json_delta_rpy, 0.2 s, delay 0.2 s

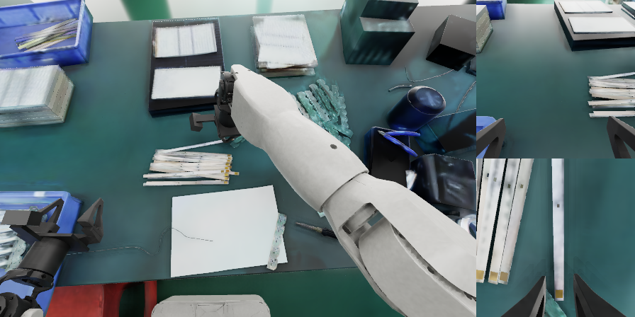R 684 -74 25, -5 17 -98, 98 21 -1, 24. L 451 234 134, 94 -3 -35, -3 -100 3, 89. Camera 333 -113 624, 42 0 -91, 0 -100 0

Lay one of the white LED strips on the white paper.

{"right": {"position": {"x": -1.2, "y": 0.6, "z": -3.8}, "rotation": {"roll": -0.1, "pitch": 0.1, "yaw": 0.0}}}
